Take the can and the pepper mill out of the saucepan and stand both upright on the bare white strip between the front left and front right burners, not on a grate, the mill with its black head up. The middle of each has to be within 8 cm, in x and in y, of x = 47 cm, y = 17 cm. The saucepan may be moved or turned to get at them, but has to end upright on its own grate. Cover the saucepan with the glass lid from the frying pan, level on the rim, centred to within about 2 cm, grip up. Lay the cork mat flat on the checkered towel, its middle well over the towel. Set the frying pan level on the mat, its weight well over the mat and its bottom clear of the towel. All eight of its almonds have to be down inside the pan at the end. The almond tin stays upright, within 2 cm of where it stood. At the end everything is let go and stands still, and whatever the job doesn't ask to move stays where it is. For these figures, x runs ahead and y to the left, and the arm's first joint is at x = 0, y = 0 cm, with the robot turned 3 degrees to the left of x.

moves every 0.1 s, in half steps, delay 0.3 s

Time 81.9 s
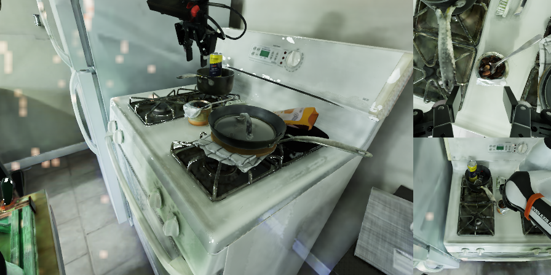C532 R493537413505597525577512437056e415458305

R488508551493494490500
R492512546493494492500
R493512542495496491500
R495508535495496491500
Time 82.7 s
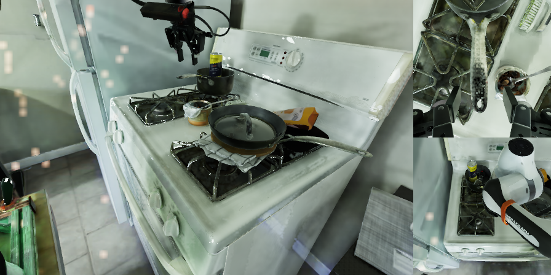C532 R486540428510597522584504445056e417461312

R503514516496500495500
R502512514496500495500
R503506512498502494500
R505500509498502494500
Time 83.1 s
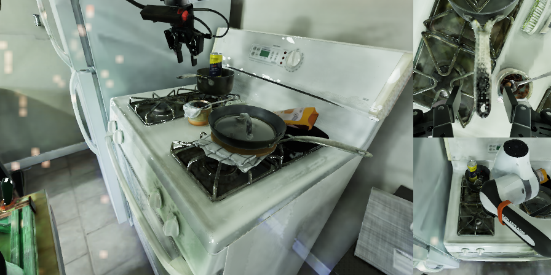C532 R485542430510597521584503446056e418461314

R504496507
R504496505
R503496503
R501496504
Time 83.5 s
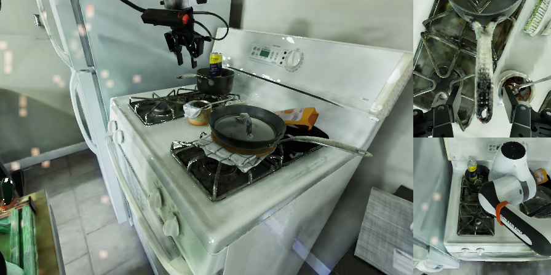C532 R485543431510597521585502447056e418462315

R501498504
hold
hold
hold
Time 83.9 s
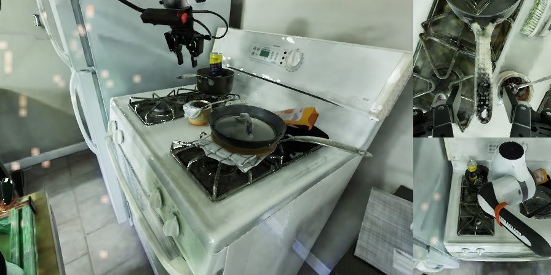C532 R486543431513597520584500446056e418462315

hold
hold
hold
R502524501
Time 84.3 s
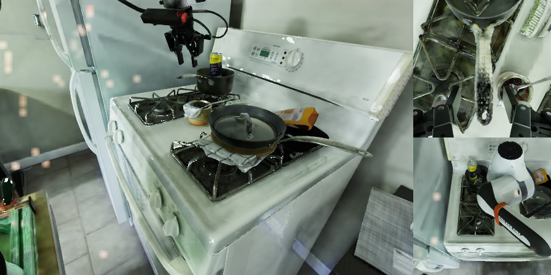C532 R486543432513597520584500446056e419462316

R506546507
R509560510
R510562512
R507550508
R506534505
R502518499
R501506496
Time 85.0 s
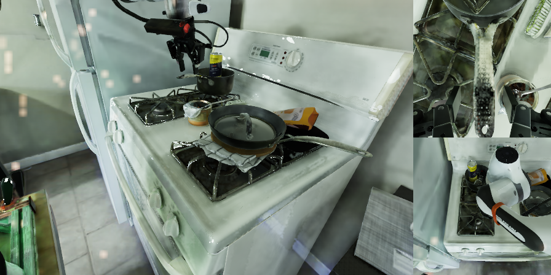C532 R487550433512597519584500446056e421464318

R501502496
R500500494
R498500494502500499460
R498500494502500499460
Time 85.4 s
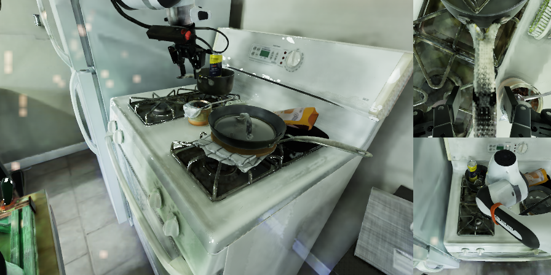C532 R487553434512597519584500446056e422465320

R498502494502500499460
R498502492502500499460
R498500492500500500470
R498500492500500500472
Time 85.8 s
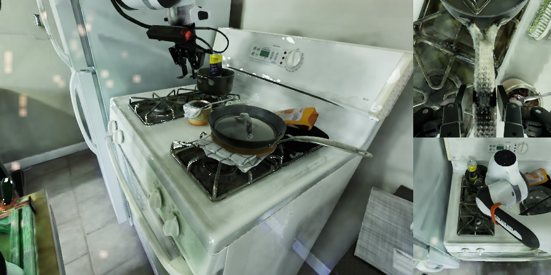C532 R487553434512597520584500446036e422465320

R498500492500500500472
R498500492500500500472
R498500492
R498500492
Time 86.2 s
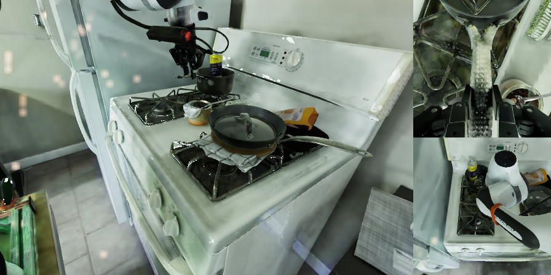C532 R488553434513597520584500446029e422465320

R498500494
R498500494
R502500493498498501490
R505500490498494501490
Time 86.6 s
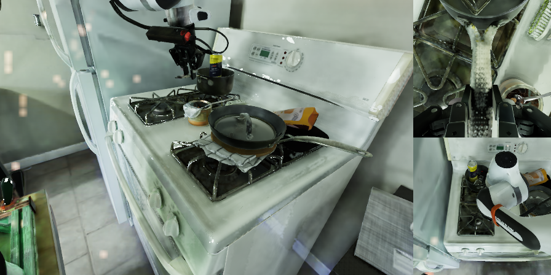C532 R487553434513597521584500446029e421464319

R518500482498486501490
R528500473498478501490
R540500466499468502490
R548500459499462502490
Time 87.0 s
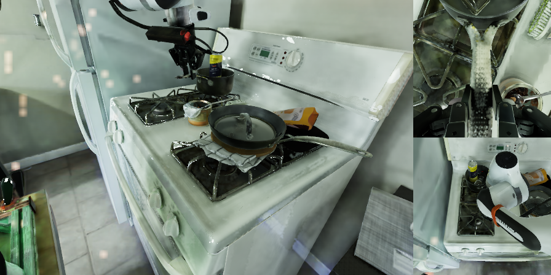C532 R488553433513597521585500447029e421464319

R557500459501458502490
R560500462501456502490
R547500474499468502490
R544500481498470501490
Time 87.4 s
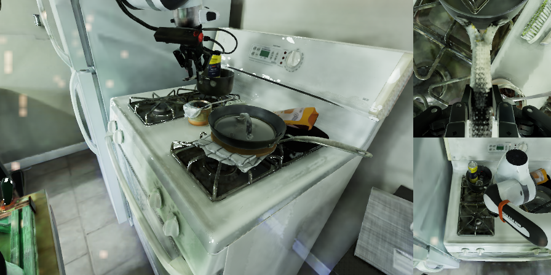C532 R493553429510597522591500459029e422464317

R542500488499474502490
R543500490499474502490
R538500495499478502490
R538500502499480502490
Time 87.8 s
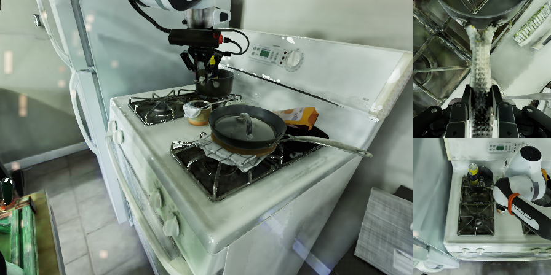C532 R499553423507597523597499475029e424464315

R533500507499482502490
R534500511499484504490
R535500513501482504490
R534500515501484504490
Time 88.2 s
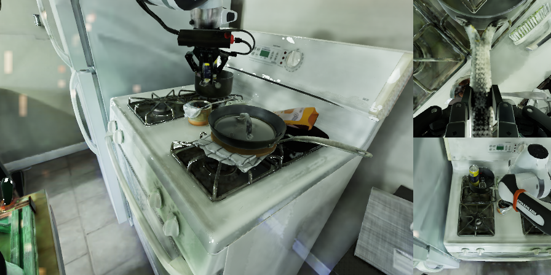C532 R503553420505597523599499484029e425464315

R532502516501486504490
R528500519501488504490
R525500520501490504490
R521500521501492504490
